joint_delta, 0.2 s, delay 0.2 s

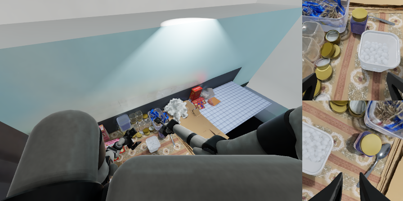R joints -7 -1 -30 -54 -23 35 -19, 487 -30 214, 29 20 -93, 76 -65 10, 21. L joints 4 11 11 -43 -29 -35 -45, 434 177 205, 49 -64 -60, -81 -58 -4, 89. Torso joints 638. Base. Camera 67 59 1002, 69 1 -72, 0 -100 -1

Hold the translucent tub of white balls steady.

R477498432472503555449501 L494462578514428445418500 T465
